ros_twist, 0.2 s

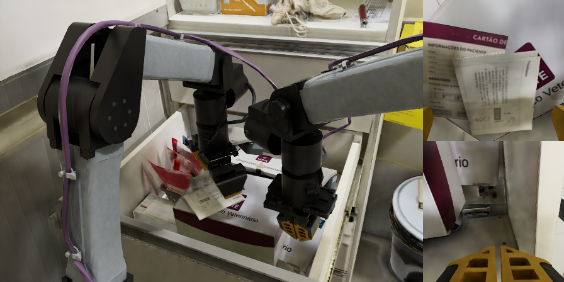R 201 -45 -232, -2 -3 -100, -39 -92 4, 0. L 321 111 -223, 0 0 -100, -83 -55 0, 93. Camera -241 -10 239, 82 18 -54, 16 -98 -9

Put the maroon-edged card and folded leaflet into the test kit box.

right_twist: {linear: {x: 0.000, y: 0.000, z: 0.000}, angular: {x: 0.00, y: 0.00, z: 0.00}}
right_gripper: {position: 0.000}
left_twist: {linear: {x: -0.019, y: 0.002, z: -0.070}, angular: {x: -0.01, y: -0.02, z: 0.17}}
left_gripper: {position: 0.093}
